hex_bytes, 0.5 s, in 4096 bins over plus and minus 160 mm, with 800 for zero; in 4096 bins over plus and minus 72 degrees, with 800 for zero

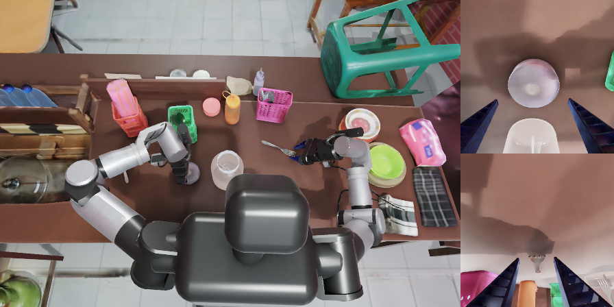R 288 1126 445, -48 85 23, -43 0 -90, 51. L -174 1072 353, 0 100 0, 2 0 100, 102. Camera 1144, 1 93 37, 100 -1 0

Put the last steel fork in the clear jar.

8168058288028087FEFFF8007FD80480080080000C
